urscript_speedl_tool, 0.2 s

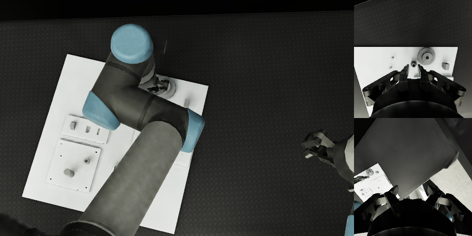R 274 781 98, -2 100 -1, 77 1 -64, 85. L -84 1044 329, 0 100 0, 97 0 -23, 27. Camera 1099, 0 97 24, 100 0 0

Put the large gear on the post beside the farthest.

speedl(in_tool([0.000, 0.000, 0.000, 0.00, 0.00, 0.00]), a=5) # right
rq_move(0) # right
speedl(in_tool([-0.001, 0.000, 0.002, 0.00, 0.00, 0.00]), a=5) # left
rq_move(174) # left
